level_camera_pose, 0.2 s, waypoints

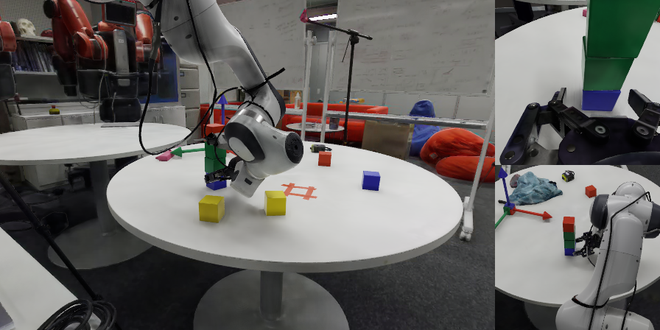R -91 286 827, -58 44 69, 77 1 64, 89. Camera 324, 0 28 96, 100 -1 0
R477572457442544569577501564089

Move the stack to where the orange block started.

R477575459444545569578501563089
